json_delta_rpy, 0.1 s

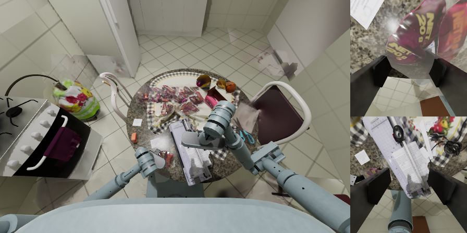R 337 -109 203, 14 -3 -99, -14 -99 1, 73. L 301 114 18, 8 -5 -100, -46 -89 1, 60. Base. Head 0 60. Camera 173 -1 792, 50 0 -87, 0 -100 0

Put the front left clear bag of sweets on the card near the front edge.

{"right": {"grip": 0.82}, "left": {"grip": 0.66}}
